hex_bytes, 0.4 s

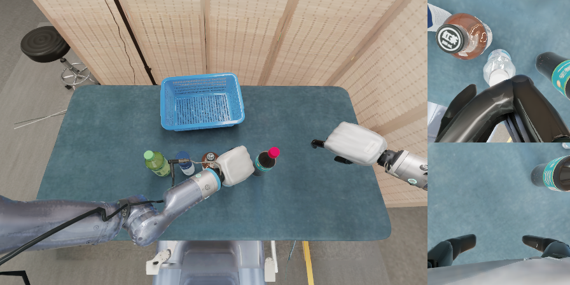R 335 489 171, 0 100 1, -83 0 56, 56, tips -12 93 120, -25 140 134, -27 83 82, -42 84 70, -57 82 62. L 61 549 137, -1 100 1, 93 1 36, 55, tips 18 90 124, 34 136 135, 32 80 80, 45 82 66, 61 82 59. Camera 740, 1 92 38, 100 -1 0

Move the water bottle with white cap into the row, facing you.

8008008008008008005B48008008008008008008008008008008008008008008007F58058388017FF808594800800800800800800800800800800800800800800800
